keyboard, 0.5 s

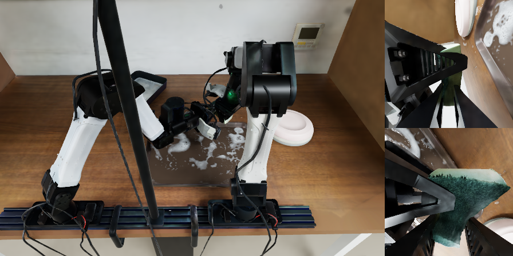R 119 589 646, -13 99 6, 63 4 77, 44. L 79 571 670, 80 6 60, -13 99 7, 17. Camera 693, 0 71 71, 100 0 0

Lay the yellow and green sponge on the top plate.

R> f1 x44 L> a1 r11 w1 i1 l2 z28
